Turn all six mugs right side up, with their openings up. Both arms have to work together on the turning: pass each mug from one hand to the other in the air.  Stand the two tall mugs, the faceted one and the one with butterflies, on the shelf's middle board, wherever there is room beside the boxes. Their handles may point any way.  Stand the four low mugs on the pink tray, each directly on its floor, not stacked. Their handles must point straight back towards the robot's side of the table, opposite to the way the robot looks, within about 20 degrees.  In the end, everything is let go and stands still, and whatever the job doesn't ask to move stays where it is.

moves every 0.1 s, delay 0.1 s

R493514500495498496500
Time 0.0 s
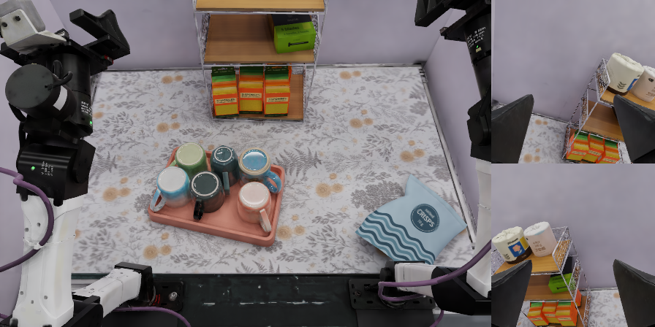C560 R573590381493471596594529516090 L430600376485475596593464505091

R486528500491497492500
R488527500491497492500
R483531497490496491500
R482530494490496490500
R477534492489495489500
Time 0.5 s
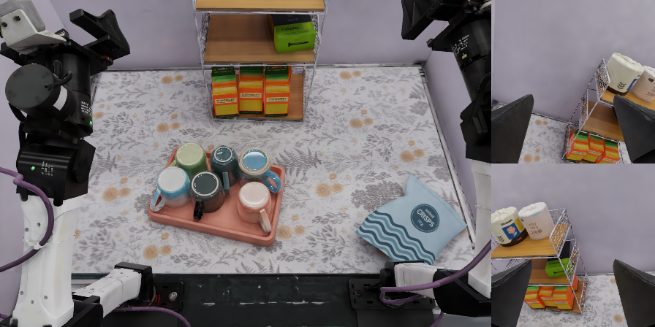C560 R570599383488482598595525516090 L430600376485475596593464505091

R476538493488495489500
R478539494488495488500
R480538494489495489500
R479537494489495489500
R478537493489495489500
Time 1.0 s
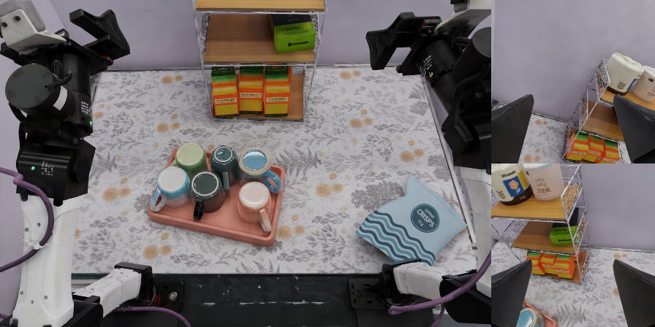C560 R559614381477501597596517523090 L430600376485475596593464505091

R479534493490495489500
R479535494490494489500
R479537496489494489500
R478537497489494489500
R476539498488494489500
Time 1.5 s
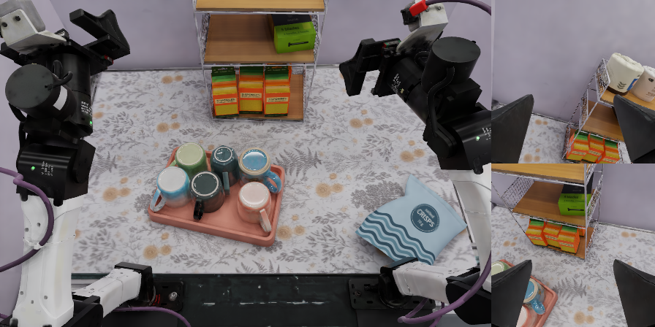C560 R549628379468518593595510531090 L430600376485475596593464505091

R476542498488494488500
R477541498488494489500
R477540497488493489500
R476539497488493489500
R476538497488493489500
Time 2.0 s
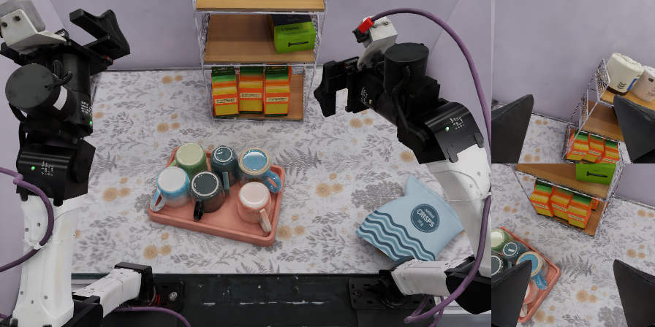C560 R538643378462537585592505539090 L430600376485475596593464505091

R475540497488493489500
R476540497488493489500
R478537496489493489500
R477537496489493489500
R476537495489492489500
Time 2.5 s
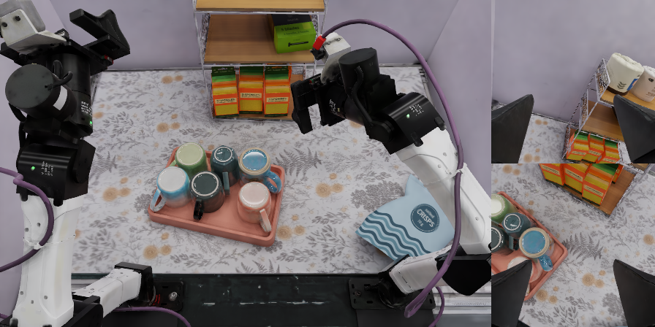C560 R528658377459556572588502548090 L430600376485475596593464505091

R476535495490492490500
R475533495490492491500
R474532495490491491500
R474529495490491492500
R472529495489490492500
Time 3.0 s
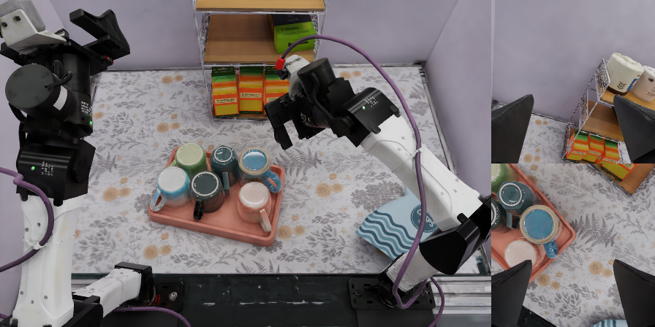C560 R519675375462572558583499556090 L430600376485475596593464505091

R473527495490490492500
R474524494490490493500
R480516494493492495500
R483512495495493497500
R485508496496495498500
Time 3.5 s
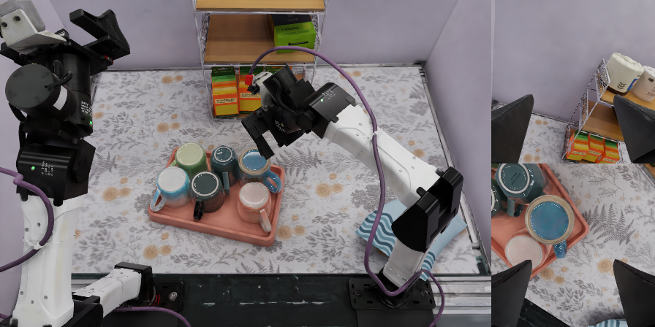C560 R510688375466583544578499563090 L430600376485475596593464505091

R484507497497495498500
R484507498497495498500
R487506497497495498500
R489504497497496499500
R490501498498496499500
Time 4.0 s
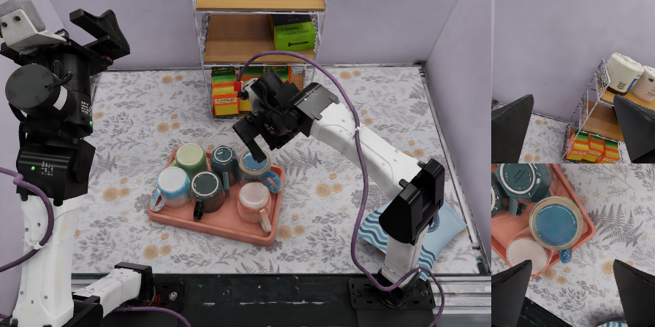C560 R506693375468586539576499565090 L430600376485475596593464505091

R489501497498496499500
R489502497498496499500
R490502496498496499500
R493500496499496500500
R494497496500497500500
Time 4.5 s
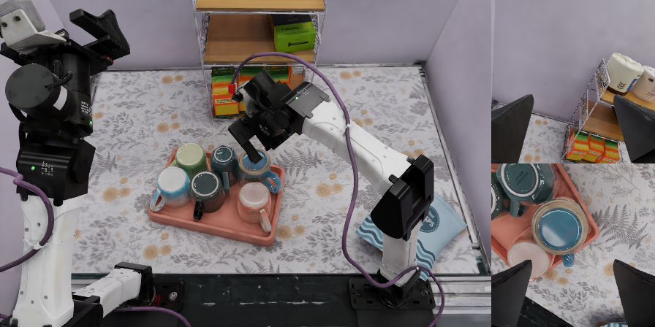C560 R504696375469588536575499566090 L430600376485475596593464505091

R495495497500497501500
R495495497
R495495497
R495495497
R496495498
R497497498
hold
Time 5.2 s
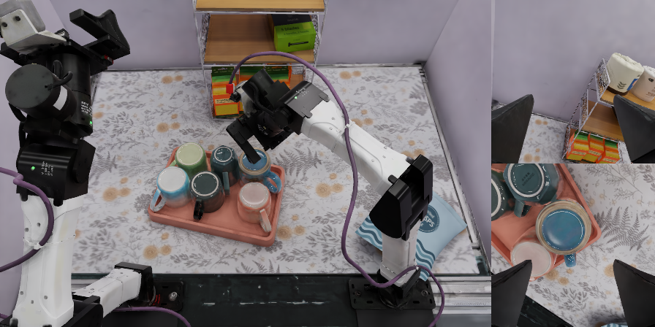C560 R503694375468588536574500568090 L430600376485475596593464505091

R500502499
hold
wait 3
R495508501502501501500
R490515503503502503500
R488524501503501502500
